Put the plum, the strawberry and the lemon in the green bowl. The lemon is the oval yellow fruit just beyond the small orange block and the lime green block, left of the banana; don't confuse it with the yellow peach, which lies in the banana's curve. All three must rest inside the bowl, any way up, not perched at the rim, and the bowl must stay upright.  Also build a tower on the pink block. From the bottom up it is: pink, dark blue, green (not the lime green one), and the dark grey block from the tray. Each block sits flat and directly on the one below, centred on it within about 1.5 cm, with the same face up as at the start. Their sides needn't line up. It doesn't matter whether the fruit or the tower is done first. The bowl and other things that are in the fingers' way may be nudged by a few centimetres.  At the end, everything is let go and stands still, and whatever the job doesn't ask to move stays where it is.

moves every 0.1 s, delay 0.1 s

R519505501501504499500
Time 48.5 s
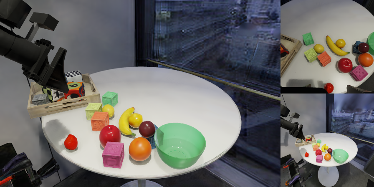C529 R442552365553565554572499430074

R539509502501508497500
R566517500501518497500
R583524500500524498500
R589534497498530500500
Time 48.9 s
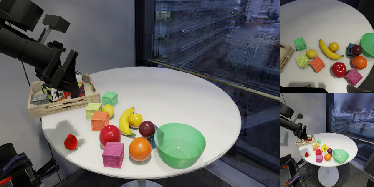C529 R454554365560564548564498423074

R587539494498533502500
R581539494498532503500
R578539493499530503500
R559538493499522505500
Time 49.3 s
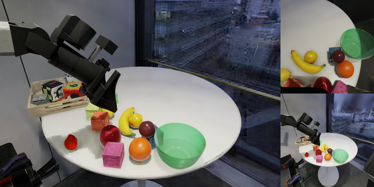C529 R480567364569568526539496408074

R540539491498516506500
R518528493498510506500
R507518496499506504500
R502510498499503503500
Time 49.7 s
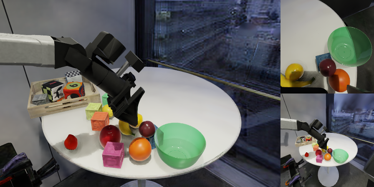C529 R493576362569570515525496403074

R500509498499502502500
R500509498498502503500
R499510498498502503500
R499510498498502503500
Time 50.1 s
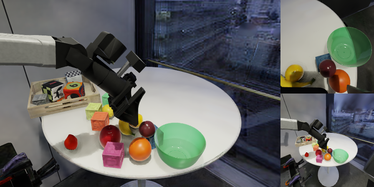C529 R493576362570570514524496403074

R498510498498501503500
R498508498
R498505499
R499502499
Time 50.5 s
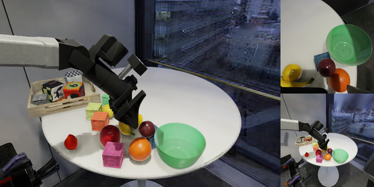C529 R493578362568572512523495403074

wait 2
R506505501500500501500
R512510502499500502500
R520509506499500501500
R524507508500500500500
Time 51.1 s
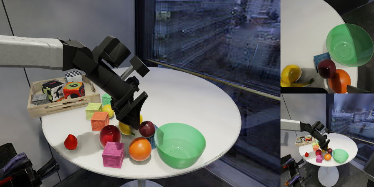C529 R495580363568573512522495403074

R526509508501500498500
R526513507502500497500
R521520505
R518525505502500497500
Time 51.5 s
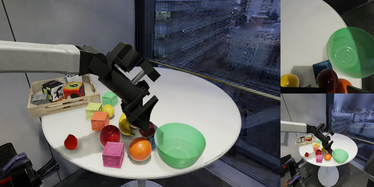C529 R502584365567573510521495402074

R511521504501499498500
R504519502
R502513501
R502508501
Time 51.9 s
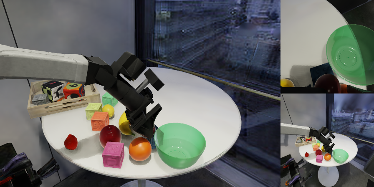C529 R504591365567573510520495402074

R504501502
R504499502
R503500502
R503500501
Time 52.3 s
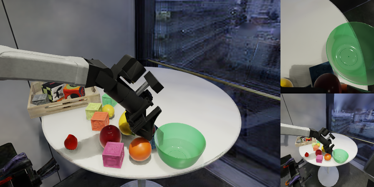C529 R504592365568573510520495402074

R502501501
hold
hold
hold
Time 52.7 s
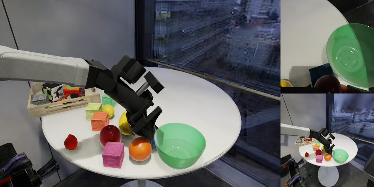C529 R505592365569572511521495402074

hold
hold
R499499500500500501462
R499499500500500501462
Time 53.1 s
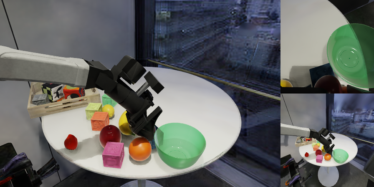C529 R505592365569572511521495402067

R499499499500500501475
R500499499500500501488
R499499499500500501488
R499499499500500500488
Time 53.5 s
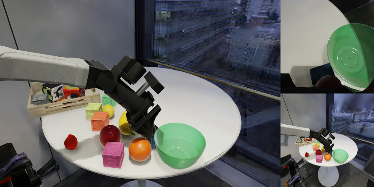C529 R505592365568572512522496402049

R496483498499500501490
R494468497499499502490
R503456499501498500490
R513453501503497496490
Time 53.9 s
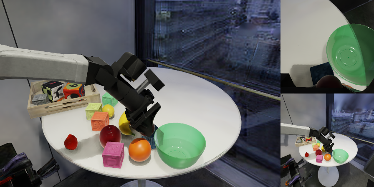C529 R504588365567573512522495403049

R535474494504495495490
R552499486503493495490
R569521479502493495490
R576530475502493494490
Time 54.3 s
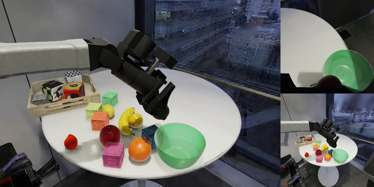C529 R517575363573565518525499403049

R567525485503493490490
R554514496504493486490
R531524504503494490490
R519536513502493493490
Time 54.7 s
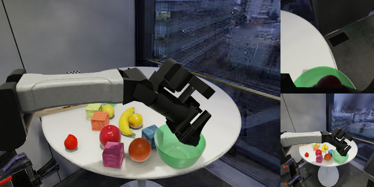C529 R537587352576562520525499403049

R513536511501495498490
R511531504499497501490
R509520502499498501490
R504511503500498500490
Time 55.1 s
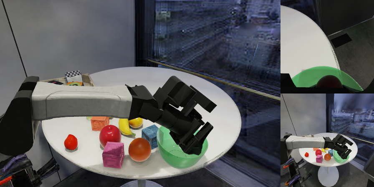C529 R540597354575562523529500404049

R501504502
R501503502
R501503501
R501503501
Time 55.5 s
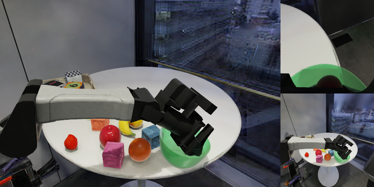C529 R541599354575562524531500405049

R501503501
R501502501
hold
hold
hold
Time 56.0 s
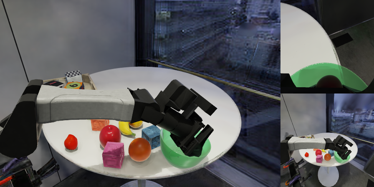C529 R541599354575562524531500405049

hold
hold
hold
hold
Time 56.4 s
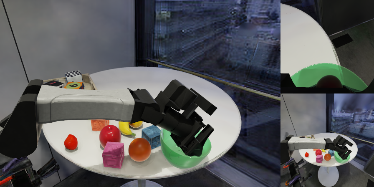C529 R541599354575562524531500405049

R500500500499500501514
R499500500499500501511
R494477498500500500509
R489457496
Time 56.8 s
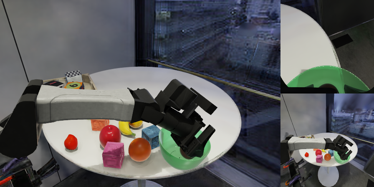C529 R541599354575561524531500405060

R488425498501501494500
R490391501503501486500
R480396511503501484500
R471410518502501484500
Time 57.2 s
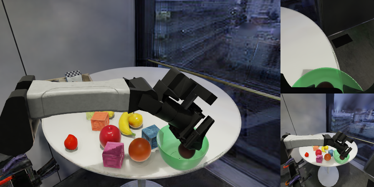C529 R539587354576560524531499405058

R450440531499500490500
R437467543496498495500
R427488545493498502516
R422494541491498505516
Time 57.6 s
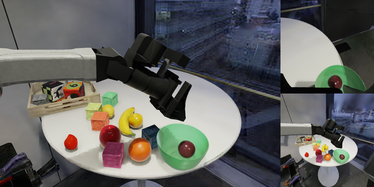C529 R523571363579555526534494406062

R422490534490500506507
R421486527489501506500
R423478527489502505500
R423474528489502505500
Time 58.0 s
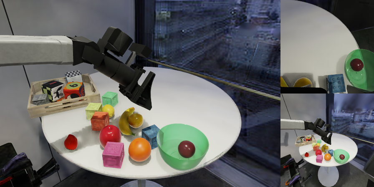C529 R499572379574563525542487410074

R424489530486502507500
R426502531484502509500
R430512535486503509500
R433525537486503510500
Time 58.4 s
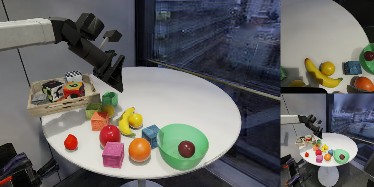C529 R476566394569568523548480414074

R444539534488504509500
R455544531491504507500
R474548513492505506500
R488549500491505505500
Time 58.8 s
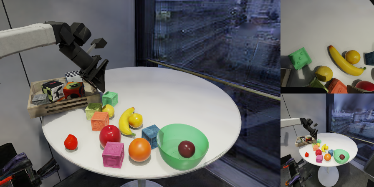C529 R458578409562576517553475419074

R497532492494505503500
R501518494497504501500
R503506498500504499500
R504500500501503498500
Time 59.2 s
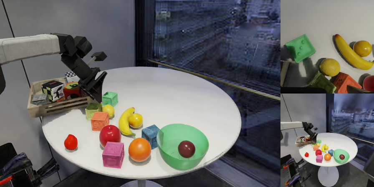C529 R454588408559580511553472420074

R504500500501503498500
R504500499500503498500
R503500499500503499500
R502501499
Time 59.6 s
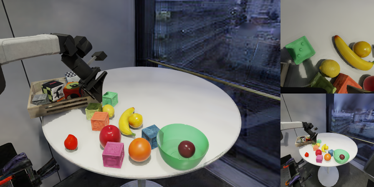C529 R455588409560580511552472419074

hold
hold
hold
R500497500
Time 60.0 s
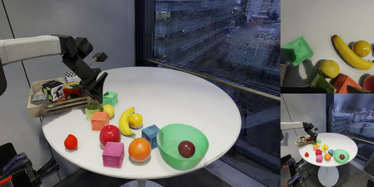C529 R456589408560579509550472418074

R499498499
R499500498
R499501498
R499501498
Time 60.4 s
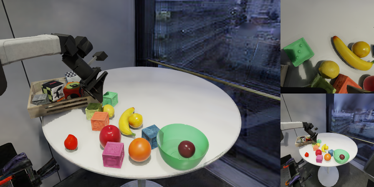C529 R456588409560579510550472418074

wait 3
R511514503498500498500
R521527506497501496500
R527540506496501496500
R529545506497501496500
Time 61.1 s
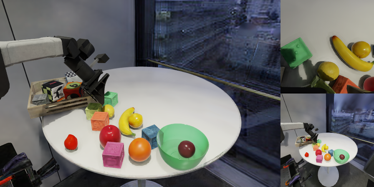C529 R458593408561579507549470418074

R523531505499500497500
R517517504
R511506504
R507503504
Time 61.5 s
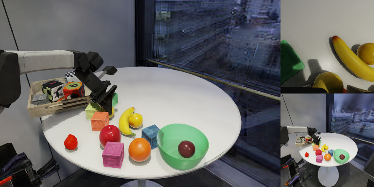C529 R464603408562579504547467418074

R503502505
R502502504
R502502503
R502503503
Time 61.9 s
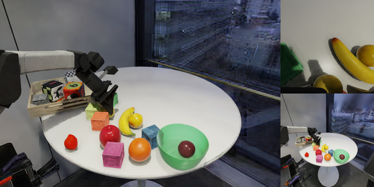C529 R465603409562578504547467418074

R501503503
R500503502
R500502501
R500502500
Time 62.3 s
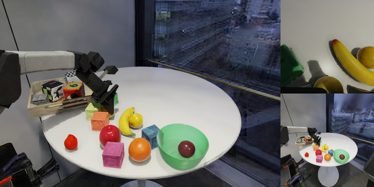C529 R466603409563577505547467418074

R499502500
hold
hold
hold
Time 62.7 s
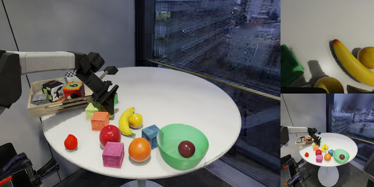C529 R466603409563577505547467418074

hold
R500500499500500501466
R500500499500500501466
R500500500500500501479
R499500500500500501487
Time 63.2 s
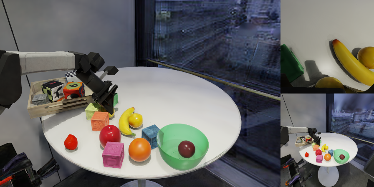C529 R466603409563577505547467418054

R499500500500500501487
R499500500500500501487
R497485498
R496470496499500502490
R503444500506499498490
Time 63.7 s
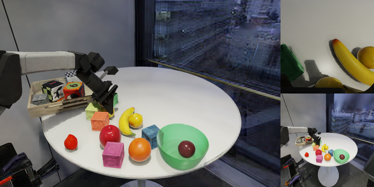C529 R466602409563578504547466419054

R510424504513499494490
R524429490516499492490
R538430475518499492490
R550435458518500492490
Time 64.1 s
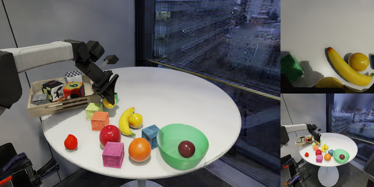C529 R469591408564576509547470417054

R559441452518500491490
R557452450516500492490
R552461452514498493490
R549461455514497493490
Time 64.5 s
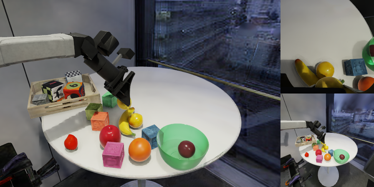C529 R487580389567573513540479411054

R549456456514497493490
R550467454512498496490
R550479452510499499490
R550483452510500500490
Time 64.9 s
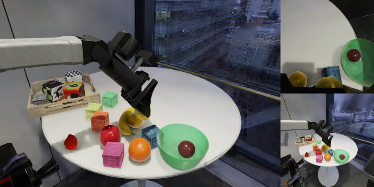C529 R504576370568571517536487408054

R547495452508500503490
R543499460506499501490
R541494469506499497490
R530501487506499493490
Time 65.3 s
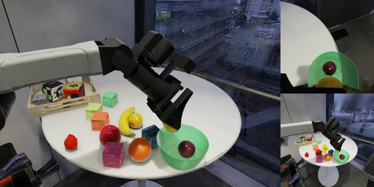C529 R524574352571569518529494405053

R523508503507498491490
R513531512505498496490
R511538513505498498490
R513521512504499496490
